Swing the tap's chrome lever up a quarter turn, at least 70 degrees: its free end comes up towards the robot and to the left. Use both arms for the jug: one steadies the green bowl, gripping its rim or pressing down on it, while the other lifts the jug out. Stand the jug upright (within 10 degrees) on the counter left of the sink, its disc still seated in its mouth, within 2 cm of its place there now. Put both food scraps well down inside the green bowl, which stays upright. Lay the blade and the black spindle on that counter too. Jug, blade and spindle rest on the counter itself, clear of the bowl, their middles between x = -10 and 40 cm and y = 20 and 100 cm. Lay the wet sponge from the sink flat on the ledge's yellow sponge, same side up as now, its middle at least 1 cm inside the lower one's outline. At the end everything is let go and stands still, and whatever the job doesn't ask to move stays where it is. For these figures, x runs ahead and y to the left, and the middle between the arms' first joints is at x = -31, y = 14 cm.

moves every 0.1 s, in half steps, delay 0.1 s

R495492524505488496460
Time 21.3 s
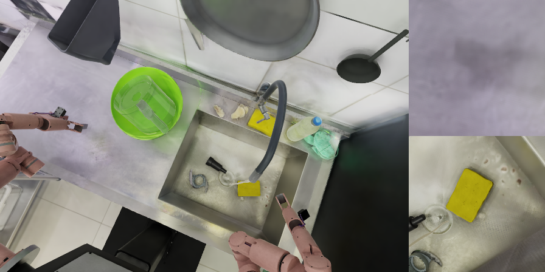C578 R575720229512594531546523414081e529694200 L372724309512596526592498462082e331697275

R492482549509476490460
R485472580513462484465
R480462603518452482485
R475458612521450478500
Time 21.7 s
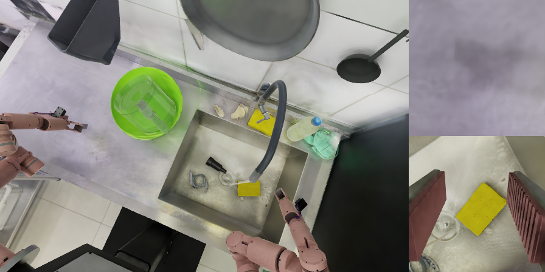C578 R573716242513590541565523428038e527693201 L372724309512596526592498462082e331697275

R475458612525450477500e482492503
R472458611527452476500
R472458611527456476500
R472458611529456477500
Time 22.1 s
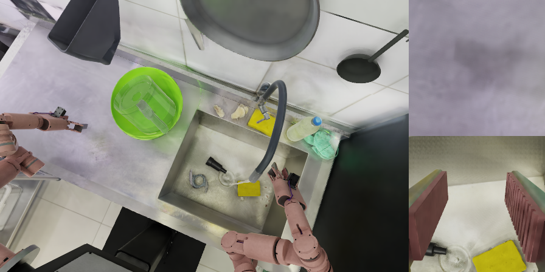C578 R567705269509576564592518466037e523693200 L372724309512596526592498462082e331697275

R472458611531458476500
R474460606534462477500
R473460602535464479500
R481472575526474485500
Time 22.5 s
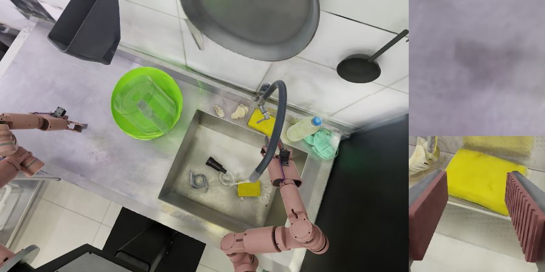C578 R560696293498556583600505499037e523695199 L372724309512596526592498462082e331697275

R488482550518484491500
R495490526509492496500
R500496506
hold
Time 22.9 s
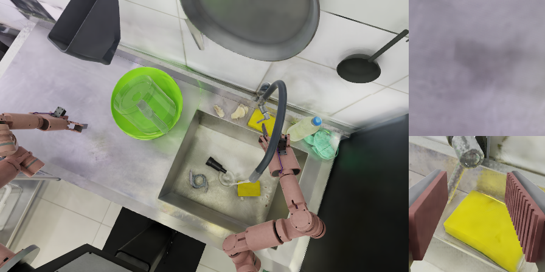C578 R558693300494550587600501506037e525696198 L372724309512596526592498462082e331697275

hold
hold
R502514514500500500463
R500532526499502498463
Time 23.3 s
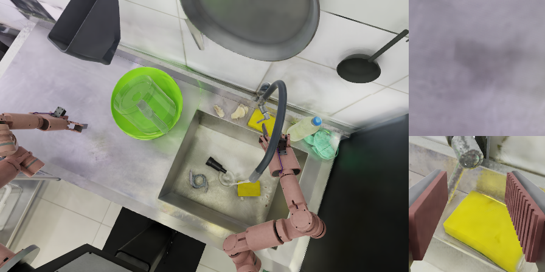C578 R558694300494549587600501506031e525696198 L372724309512596526592498462082e331697275

R497538534497500499476
R494538537498500501495
R492528534
R485520528
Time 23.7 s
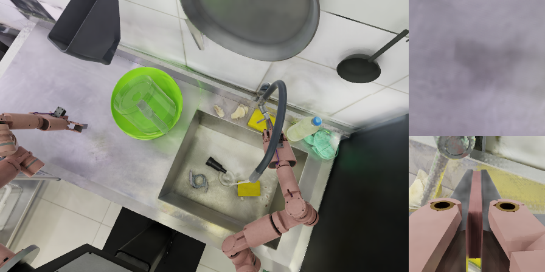C578 R559702307496550586600500505000e524696197 L372724309512596526592498462082e331697275

R470502506
R458490487
R460476482
R462466481
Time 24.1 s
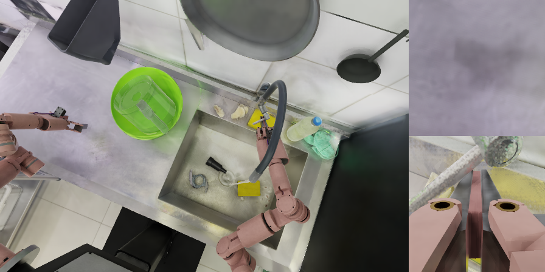C578 R553701307496551586600499505000e519696196 L372724309512596526592498462082e331697275

R475460487
R484458492
R494472496
R498490501
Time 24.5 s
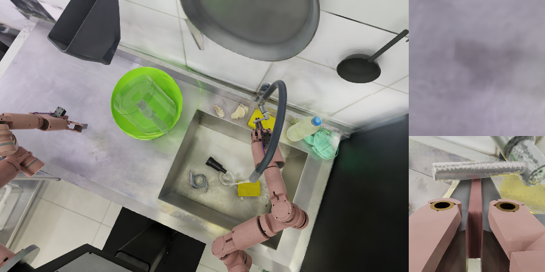C578 R547694304496551586600500505000e516694197 L372724309512596526592498462082e331697275

hold
hold
R501508480499502503500
R503518460497504503500
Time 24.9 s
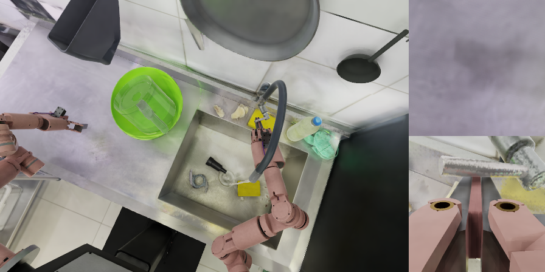C578 R547694304496551586600500505000e515694197 L372724309512596526592498462082e331697275

R507550439486518512500
R507574423476530521500
R507592422468540528500e465510473
R511604426462548533500e475504482
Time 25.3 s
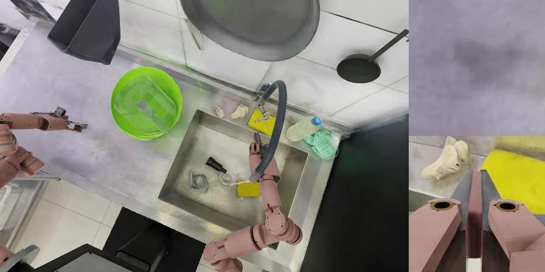C578 R548708288504564577597515483000e508696192 L372724309512596526592498462082e331697275

R514608429461550531540
R515606431462552533540
R512606430463554531540e496498500
R514604429465558525540e508510494
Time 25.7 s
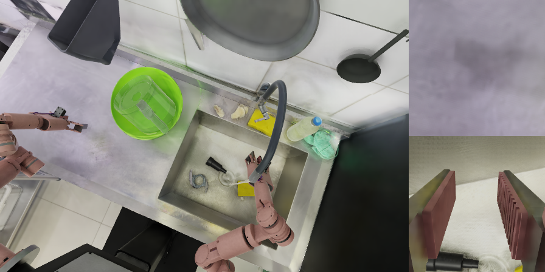C578 R551732273511585552576526440041e502694190 L372724309512596526592498462082e331697275

R516604424468560517540
R507602423471562514528
R496602422472562510512
R494602422473560507500e507516484
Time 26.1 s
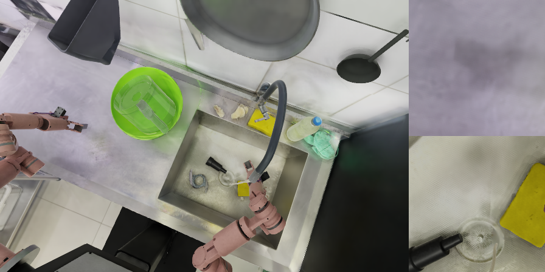C578 R555751258519594527541517410080e501694189 L372724309512596526592498462082e331697275

R491604432476552505500e527532482
R502606436478546500500
R497584462487526501500
R498560484494510502500
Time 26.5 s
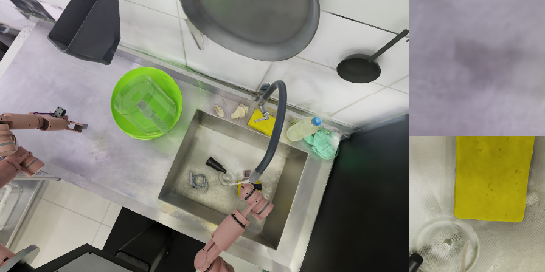C578 R552775244521598502504502400081e503698186 L372724309512596526592498462082e331697275

R501530493e524520490
R501508497e518516492
hold
hold
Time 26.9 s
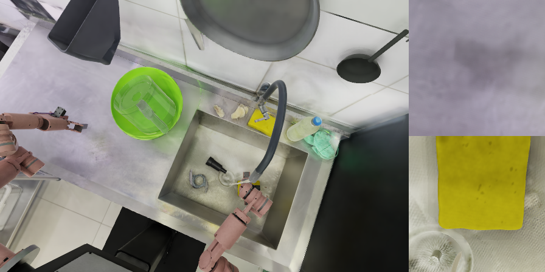C578 R553779243520598501501501400081e506700185 L372724309512596526592498462082e331697275

hold
R494524496
R489550494
R491550493
R498540496e525518487
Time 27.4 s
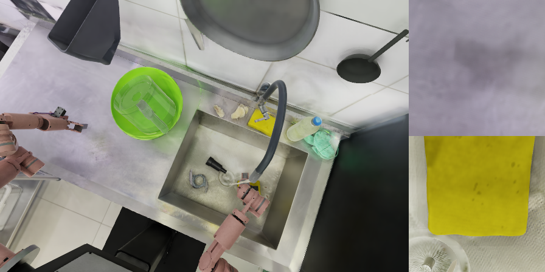C578 R551785242520598501501501400081e506701183 L372724309512596526592498462082e331697275

R504534498e530520490
R509530496
R506518498499500498460
R502506499500500500460
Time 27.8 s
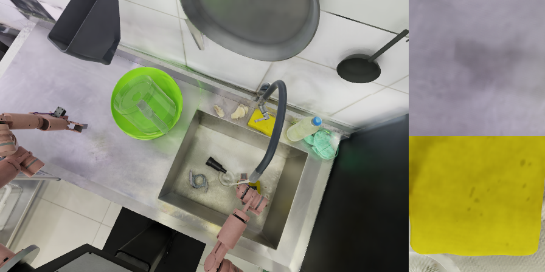C578 R552792242520598501501501400076e510704182 L372724309512596526592498462082e331697275

R500502500500500500460
R500500500500500500460e510504498
R500500500500500500460e510504498
R502500499500500500460
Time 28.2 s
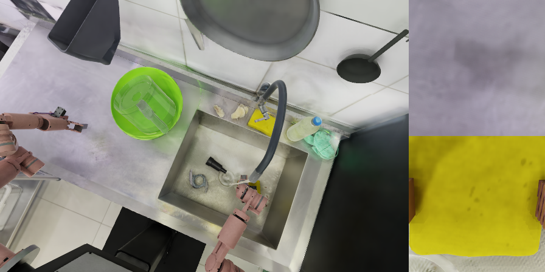C578 R552792242521598501501501400065e511705181 L372724309512596526592498462082e331697275

hold
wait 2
R502474504498498501490
R503448507
R509414527499488507490
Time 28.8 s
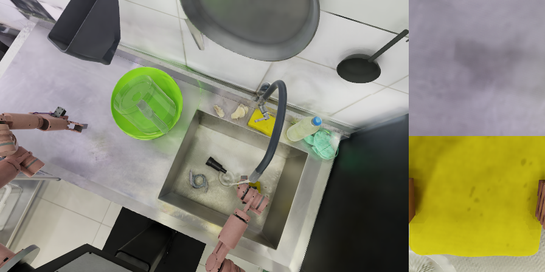C578 R552789242520598500501500400065e512704183 L372724309512596526592498462082e331697275

R512390540496478512490
R519378557501470513490
R519378561503462514490
R517376562509458511490
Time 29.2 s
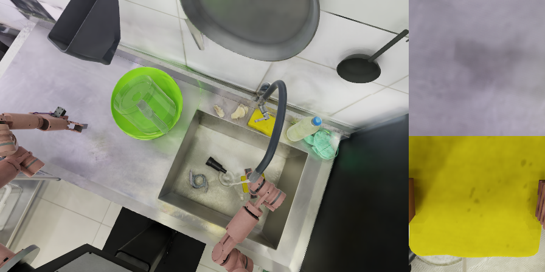C578 R554767250511599501522499402065e517698193 L372724309512596526592498462082e331697275

R514374561515456509490
R513376562518450506490
R513378564521446504490
R517386573524444496490
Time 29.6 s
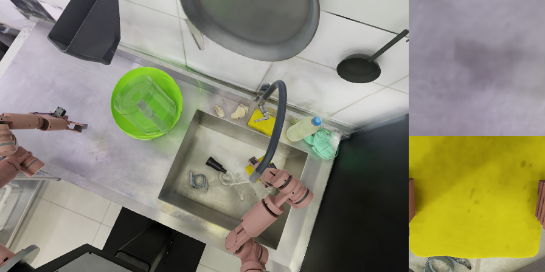C578 R556738265500599516560513421065e529688204 L372724309512596526592498462082e331697275

R521394582525442487490
R529420601522442476490
R538442614521444467490
R536478602516456470490
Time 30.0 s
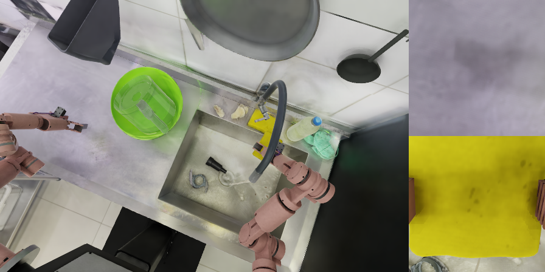C578 R561721283504595532587513452065e536681209 L372724309512596526592498462082e331697275

R532506588513470473490
R518520553507482484490
R508524525501494493490
R505514511501498497517
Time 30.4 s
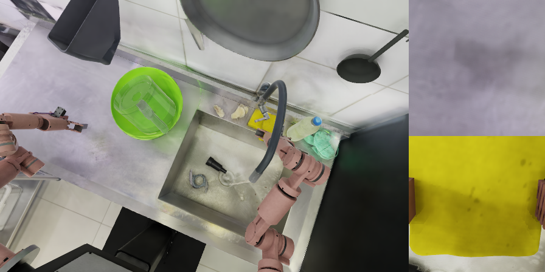C578 R567723299512591541596500472065e540677211 L372724309512596526592498462082e331697275

R501504502500498500517
R500500500500500500515
R500500500500500500505
hold
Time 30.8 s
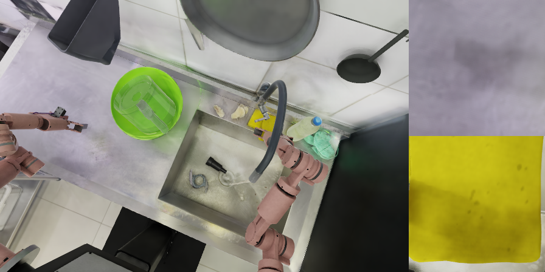C578 R567723300512591541596500472080e540677211 L372724309512596526592498462082e331697275

hold
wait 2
R496482491
R494464481503498501500
R482446462514492507500
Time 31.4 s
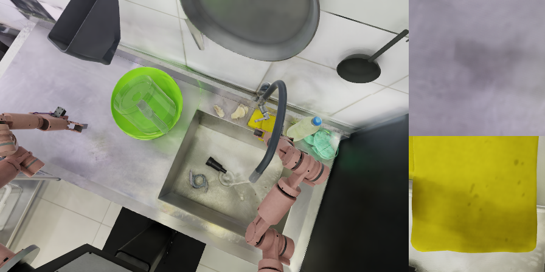C578 R566721298511590541596501472080e540679210 L372724309512596526592498462082e330697275

R472436442522488512500 Le468482511
R455456434528486510500 Le460478514
R438472433531484507500 L494500500
R409498442529490501477
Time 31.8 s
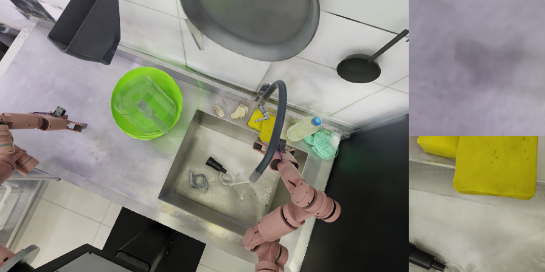C578 R559709287501582557598511483080e538690202 L371724310512596526593499462082e327695276

R391518456528496495477
R377518479517498495483 L526486506500514489479e460472514
R373510496507500497500 L549472514501528480479e459468515
R374486520501502502500e406478493 L568450524500544470485
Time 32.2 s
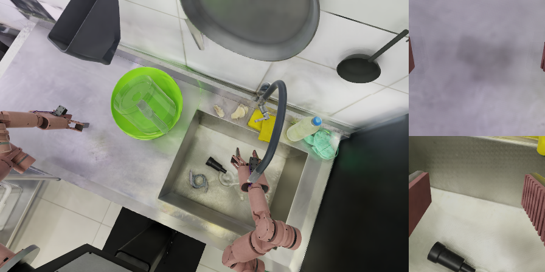C578 R536711280501572570599511488057e522702188 L376721311519595525589494455069e324693278

R377472533493502505500e418448527 L593430526502556458500
R384452548489502511500 L596414523504556453500
R393446555486502512500 L594408513504556451500
R395440561487504516500 L591400506502554447500
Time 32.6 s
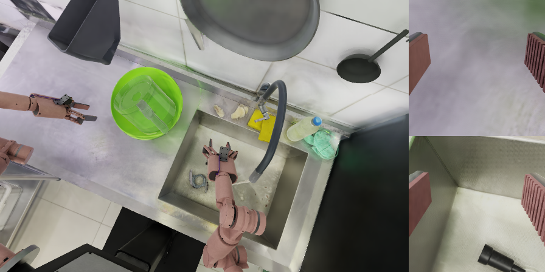C578 R508703289498577564597516484057e506689195 L398705315560580508550470419060e323688280

R396440562488504518500e484398565 L588396498503552445500
R399446564489502522500e500402556 L581394492505550444500
R410450565492504523500 L577396488505546444500
R427466548495504519500 L558420489502534458500
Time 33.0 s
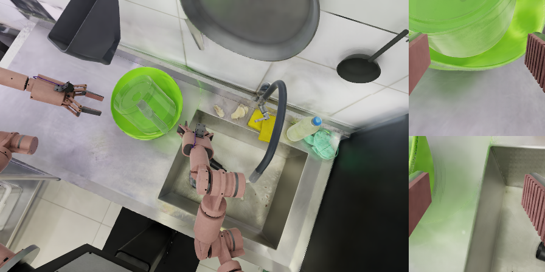C578 R488693303488581558593530477057e501671205 L415683313585550481500464407060e330685284

R446480531497502514500 L540444492501522471500
R475492517499502507500e514484512 L520470496500510485500
R493496505e516500507 L504490500
R504500500 L498496501
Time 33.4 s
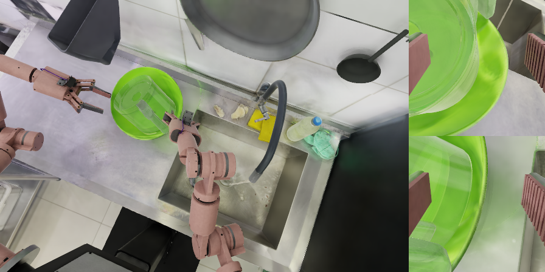C578 R479690307483580557590536477057e501662209 L421677312588539473486465407060e335683286

L498494501
L499494503
L499496503
hold
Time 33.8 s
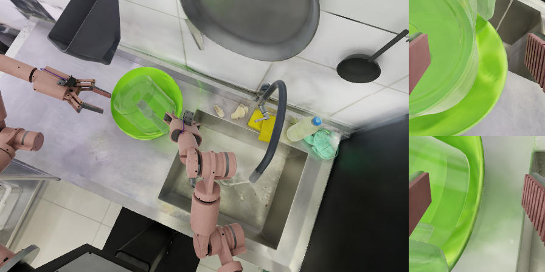C578 R479690307483580557590536477057e501663209 L421677312588538472486465407060e335683286

hold
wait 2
R500520511500500500468 L521512493500500500472
R497540523501498502468 L545526488500500500472
R495546526500498500478 L552528485500500500481
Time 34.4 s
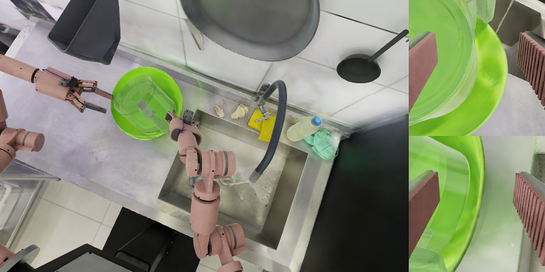C578 R479692309482580558590536477038e502663209 L424678311588538473486465407043e336684286

R494544526 L551526483
R493534520e521502509 L541520485
R496524512e523502508 L528514489
R502512510500500500476 L515506494498500501468
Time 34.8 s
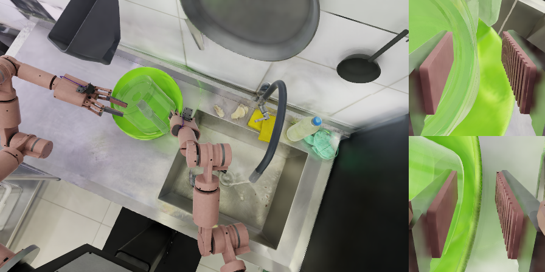C578 R478701314482580557591536478025e504664210 L434683308588538473486465407032e341688283

R500504504500500500476 L506502498498500501468
R500500500500500500487 L502500499500500500480
hold
hold
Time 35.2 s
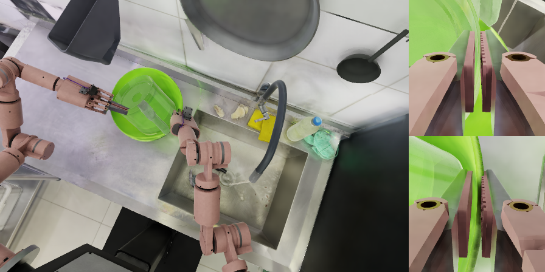C578 R478702314482580557591536478005e505664210 L435683308588538472486464408003e342688283

hold
L497486503503500501497
L495470504
L490452502512502504497
L485438500522504506497
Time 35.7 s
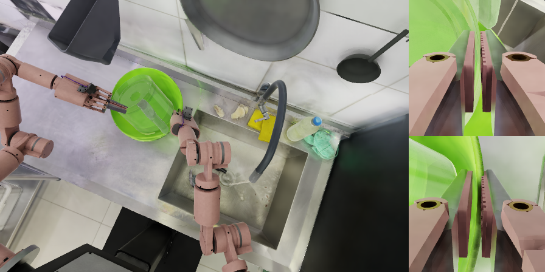C578 R478702314482580557591536478005e506664210 L433678308587541474487467406004e342683286

L477416492528506510497
Re515502505 L471400482532508515497
Re518502506 L475398461508512510497
L481402443481514506497
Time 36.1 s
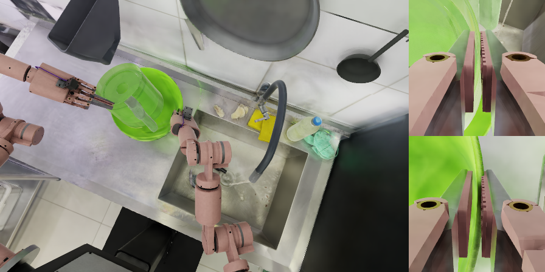C578 R478702314482580557591536478005e507664210 L428660304581552475484478404004e341669293

L468418439466514506497
L456432440457512505497
L429452460472510511497
L408468482492508516497
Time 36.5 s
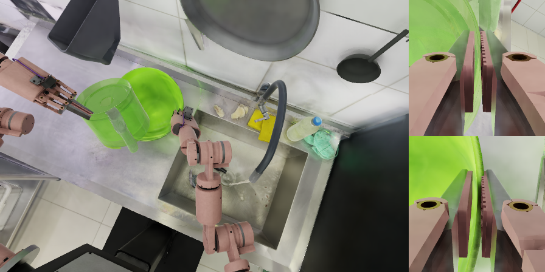C578 R478702314482580557591536478005e507664210 L420647292576548456478455414004e341658297

L398486503508504518497
L392504516519502520497
R500500500500500500520e512500504 L398524531528498516497e422464493
R500500500500500500520e515500505 L406538541533496512497e412482487
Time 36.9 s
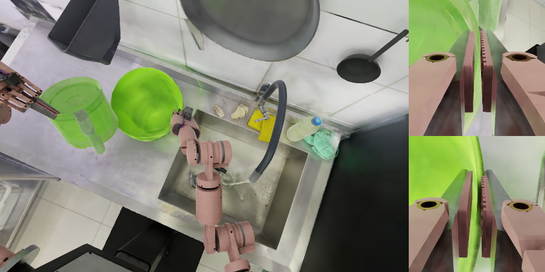C578 R478702314482580557590537478007e508664211 L398646293567561458482459411004e330649297

R505482491501500497516 L416558548532494510497
R505466481 L426568550533492506497
R512456460503492497500 L434576551532492504497
R517450441506486493500 L441582550530492505497e446558468
